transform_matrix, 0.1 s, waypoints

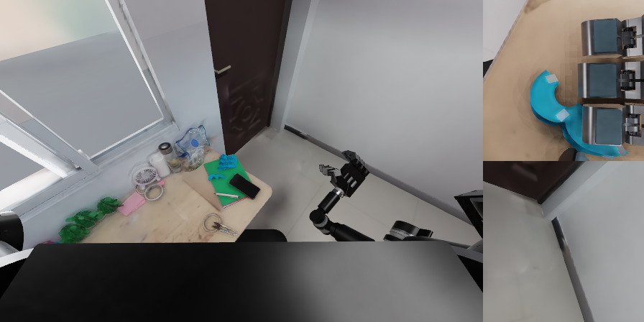R 533 -470 96, 64 19 -75, -21 98 6, 114, tips -111 -40 144, -162 -174 130, -136 -195 131, -109 -214 123. L -63 393 6, -21 -46 -86, -47 82 -33, 12, tips -111 73 125, -88 85 113, -65 105 118, -44 125 113. Base. Camera 43 -1 818, 59 0 -81, 0 -100 -1
right matrix: -0.740 -0.209 0.639 0.533 -0.115 0.976 0.186 -0.470 -0.663 0.064 -0.746 0.096; gripper: 0.114; thumb: -0.111 -0.040 0.144; index: -0.162 -0.174 0.130; middle: -0.136 -0.195 0.131; ring: -0.109 -0.214 0.123
left matrix: -0.856 -0.474 -0.206 -0.063 -0.341 0.818 -0.463 0.393 0.388 -0.326 -0.862 0.006; gripper: 0.012; thumb: -0.111 0.073 0.125; index: -0.088 0.085 0.113; middle: -0.065 0.105 0.118; ring: -0.044 0.125 0.113
base: 0.000 0.000 0.000

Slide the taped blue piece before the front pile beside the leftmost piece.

right matrix: -0.740 -0.209 0.639 0.534 -0.112 0.975 0.189 -0.470 -0.663 0.068 -0.746 0.096; thumb: -0.112 -0.040 0.144
left matrix: -0.853 -0.478 -0.208 -0.060 -0.344 0.816 -0.465 0.397 0.392 -0.325 -0.861 0.027; gripper: 0.033; thumb: -0.111 0.069 0.128; index: -0.102 0.104 0.126; middle: -0.079 0.123 0.128; ring: -0.056 0.143 0.121
